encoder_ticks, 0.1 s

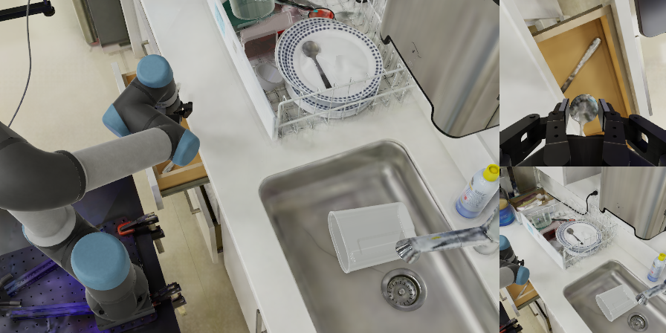R joints -147 -95 133 -138 -82 145, 257 367 65, 8 22 -97, -93 36 0, 33. Camera 132 -587 1419, 17 47 -86, 94 -34 0
372,963,3561,473,1119,3695,33

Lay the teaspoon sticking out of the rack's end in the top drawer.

400,977,3546,464,1111,3726,0
